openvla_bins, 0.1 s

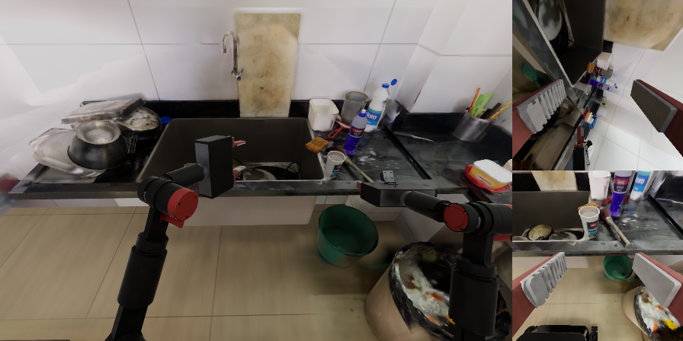R 356 46 679, 0 -13 99, 100 0 0, 70. L -45 -44 650, 50 -28 82, 0 -95 -32, 70. Base. Head 0 44. Camera 672, 0 -72 -69

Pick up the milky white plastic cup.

128 128 128 128 128 128 255 128 128 128 128 128 128 255 132 129 128 128 128
